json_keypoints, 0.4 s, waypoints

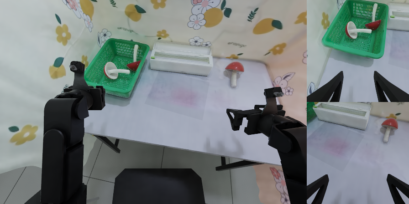R 431 -279 192, 78 11 -62, 14 -99 0, 99. L 492 228 220, 77 0 -64, -1 -100 -1, 51. Base. Camera 220 24 610, 51 1 -86, 0 -100 -1
{"right": {"points": [337.7, -291.9, 266.1, 423.1, -220.0, 192.0, 439.7, -338.2, 192.5]}, "left": {"points": [399.6, 228.1, 297.4, 491.3, 192.6, 220.1, 491.9, 263.4, 220.7]}, "base": [0.0, 0.0, 0.000]}

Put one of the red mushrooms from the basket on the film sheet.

{"right": {"points": [337.9, -291.9, 266.0, 423.4, -220.1, 191.9, 439.7, -338.4, 192.3]}, "left": {"points": [399.7, 228.1, 297.4, 491.4, 192.0, 220.1, 492.1, 264.0, 220.8]}, "base": [19.2, -2.5, 0.008]}
